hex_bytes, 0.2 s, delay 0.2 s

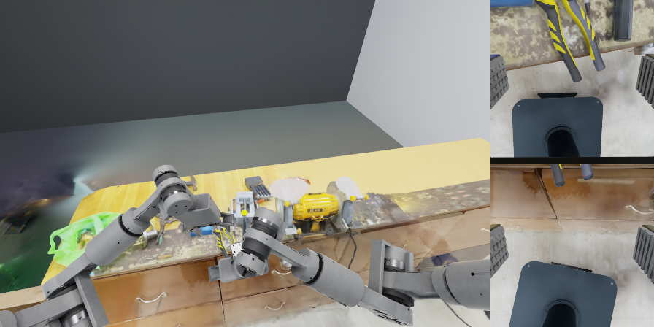R -21 636 312, -9 90 42, 98 0 20, 81. L -94 617 422, 19 95 26, 98 -21 2, 81. Base. Camera 761, 0 64 77, 100 0 0

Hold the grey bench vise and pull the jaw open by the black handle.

8008008008008008000008008008008008008000008708347D9
